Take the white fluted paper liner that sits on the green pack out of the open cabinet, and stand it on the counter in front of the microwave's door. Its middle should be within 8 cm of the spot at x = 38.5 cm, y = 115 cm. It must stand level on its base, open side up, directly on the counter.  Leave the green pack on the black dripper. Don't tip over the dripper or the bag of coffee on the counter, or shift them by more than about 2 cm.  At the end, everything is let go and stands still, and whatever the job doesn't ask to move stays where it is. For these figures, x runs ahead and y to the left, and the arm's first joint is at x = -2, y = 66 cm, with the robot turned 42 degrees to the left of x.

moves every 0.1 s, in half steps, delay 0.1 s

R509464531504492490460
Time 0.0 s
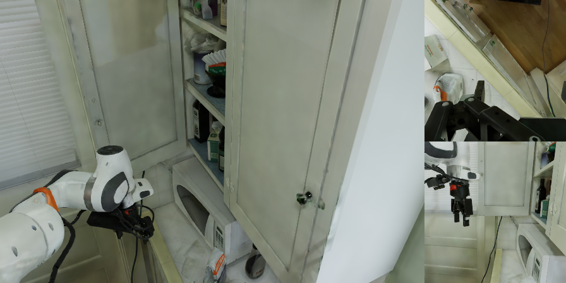C533 R436713432506600497404507528088e406627318

R517426563509486482460
R524392590511478474463
R528376607512474470473
R528372614510474469482
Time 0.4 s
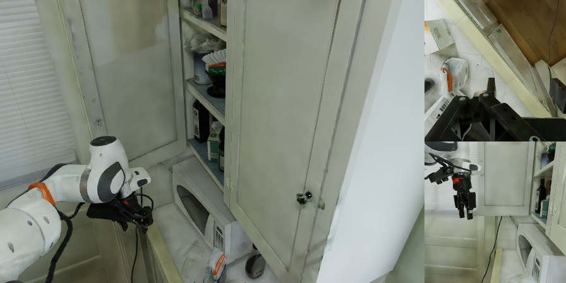C533 R438704439514599502404513523062e406626320

R531374616510474469491
R533374617510474469500
R534374618510474469500
R537372618510474466500
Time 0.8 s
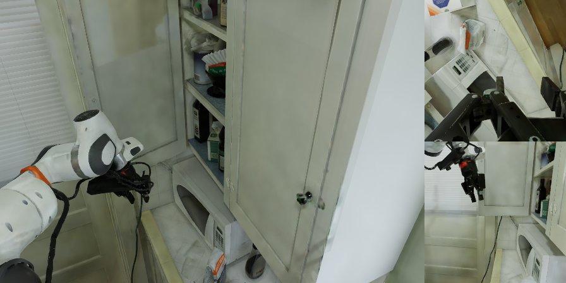C533 R442686454529595512405527512048e406623327

R537372618510474466500
R536372619510474466500
R536370619510474469500
R536370619510474469500
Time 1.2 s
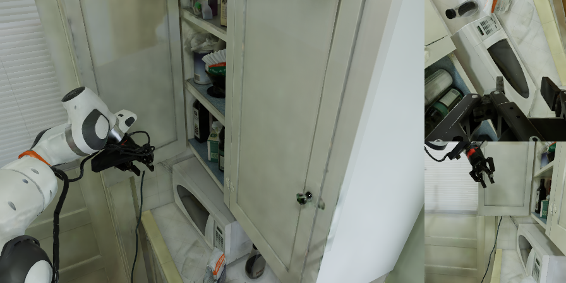C533 R446667469542588523409542503048e407619335

R536370619510474469500
R536370619511474467500
R535370621511476467500
R538370620511476467500
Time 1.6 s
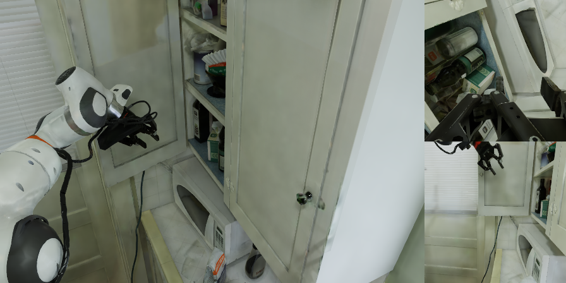C533 R450649485551578535417556495048e409617344

R542370621511474467500
R548372622511474467500
R554372621511474467500
R560376620510476469500
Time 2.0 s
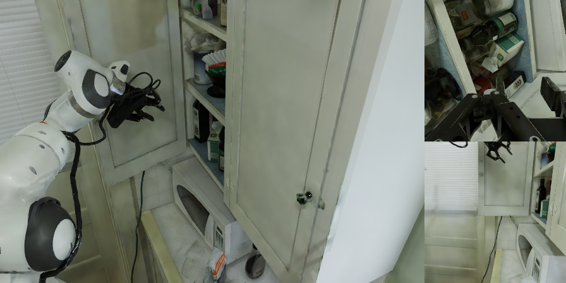C533 R455631500558567547429569490048e412615353

R562380619510476469500
R564386616509478470500
R568392613510478473500
R570400607509480475500
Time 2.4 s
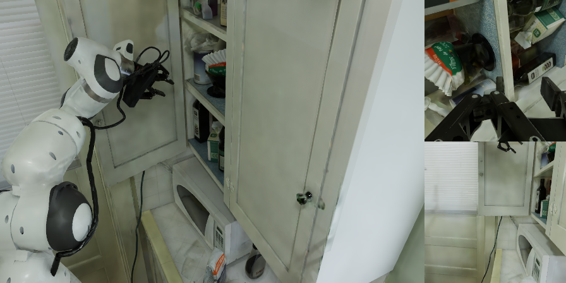C533 R463615515561555557441580487048e416614364

R571404601508482476500
R571412594508484476500
R568416587508484479500
R551440565507488485500
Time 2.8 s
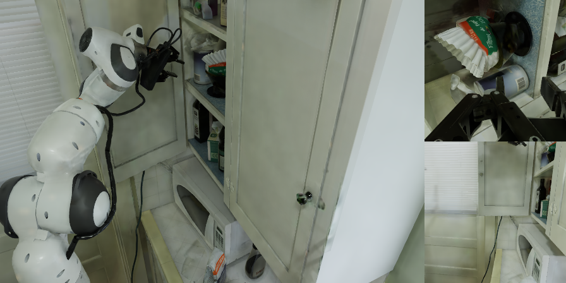C533 R472603528562545564451586486048e422615375

R535460543504492490500
R517474525501496494500
R508480514501496494500
R506482509501498494500
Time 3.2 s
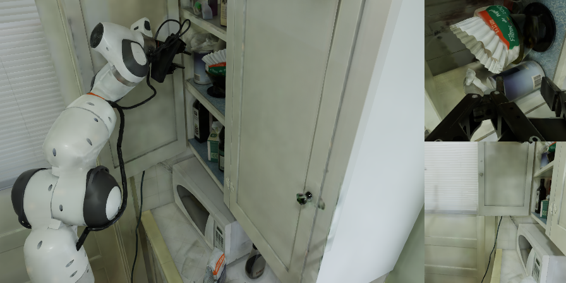C533 R477599534561542567455588486048e425617381

R505484508
R505490508
R503494507
R501498506
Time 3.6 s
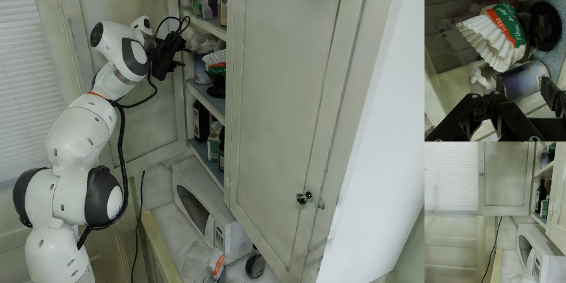C533 R477597534562541568457589486048e425617381

hold
hold
hold
hold
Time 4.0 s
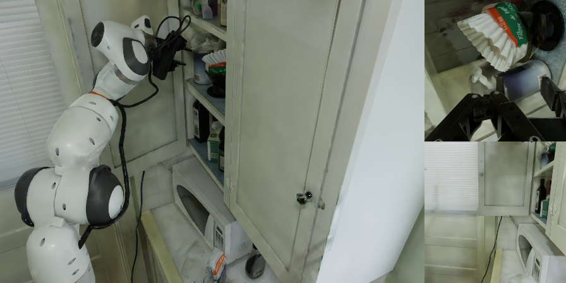C533 R478597535561540568457589486048e426617382

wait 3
R519506507492486497500
R539510517484472495500
R555518532483468494500
R564522540484470495500
R547518539489478498500
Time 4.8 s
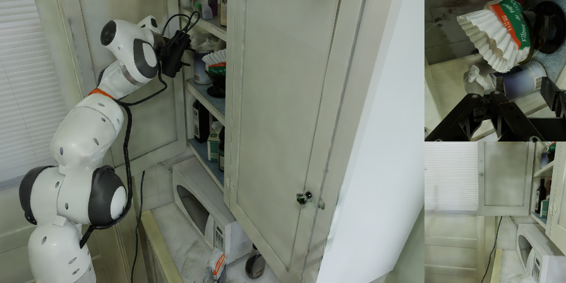C533 R482598537555543571462589475048e428618384

R533520542494486501500
R521516542499492502500
R516516538501494503500
R514514535
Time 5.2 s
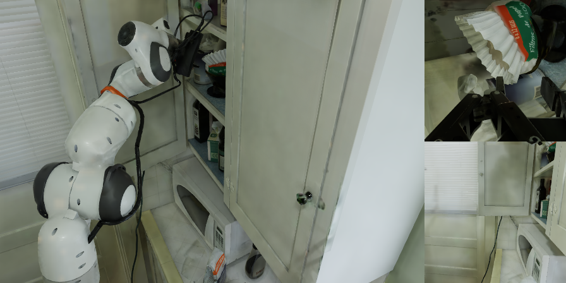C533 R488602542552545573466589469048e431620389

R512510529
R510508525
R508506521
R508506521
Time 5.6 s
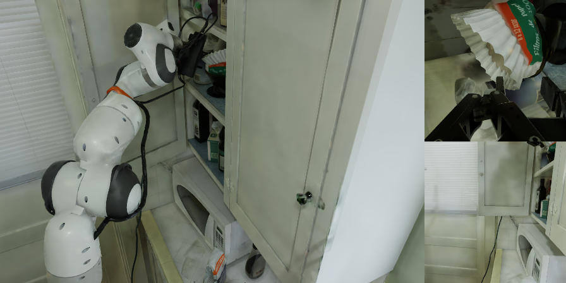C533 R491604545551545573466589469048e434622392

R506506520
R506506520
R501504517
R499502513
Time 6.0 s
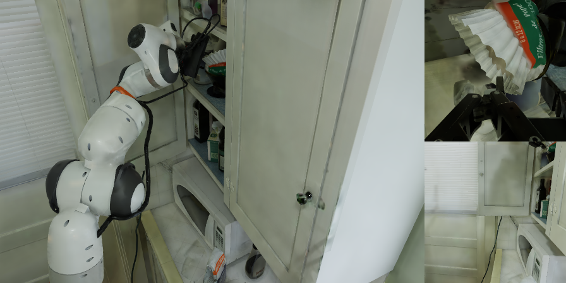C533 R492605547551545573466589469048e435623394

R496500510501498503460
R496500507501498503460
R497500505501498503460
R495502504501498503464
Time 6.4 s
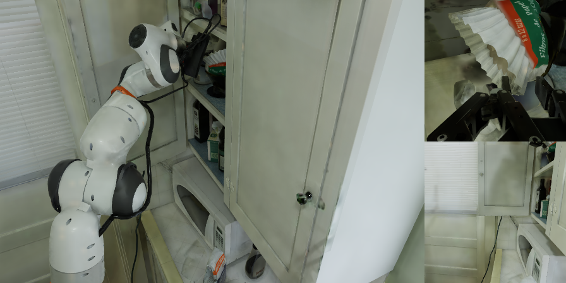C533 R492605548550545574466589469031e435623395

R498502503501500503473
R500502500499500502483
R500500500500500500492
R501500498500500500493
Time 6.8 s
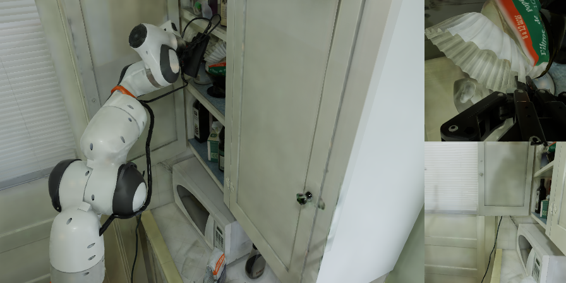C533 R492605549550545574465589469007e435624396

R501500498500500500493
R499500497500500500493
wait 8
R500490486498500499493
R498480473496500500493
R496472457493500500493
R496470443490502501493
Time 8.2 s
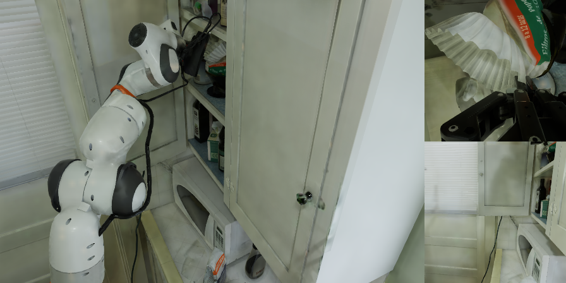C533 R492603548549545574466589469007e435623395

R491482428488502500493
R484494417486502500493
R470512408486502500493
R458524401483504501493
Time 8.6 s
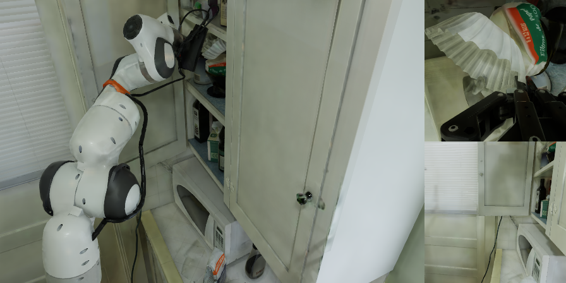C533 R490598541549547573467588466006e432620390

R462526417486504500493
R449528423490504501493
R437528430494504501493
R430528438
